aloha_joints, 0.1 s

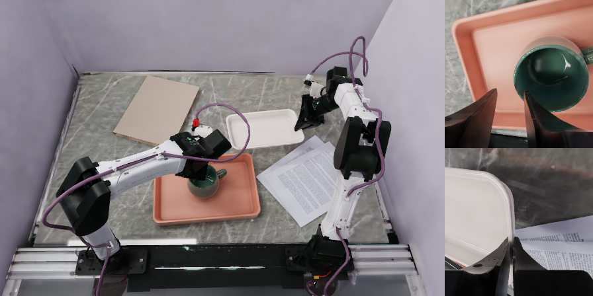R joints -8 122 102 -58 -31 -9, 429 -286 104, 25 48 -84, 13 -88 -46, 6. L joints -53 97 75 -57 -30 -42, 245 83 124, 51 16 -85, -9 -97 -23, 35. Camera -190 6 966, 52 -3 -85, -2 -100 2
[-0.933, 1.692, 1.314, -0.988, -0.519, -0.727, 0.40, -0.142, 2.129, 1.779, -1.016, -0.534, -0.163, 0.07]

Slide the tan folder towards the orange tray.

[-0.892, 1.664, 1.293, -0.946, -0.499, -0.664, 0.41, -0.142, 2.129, 1.779, -1.016, -0.534, -0.163, 0.00]
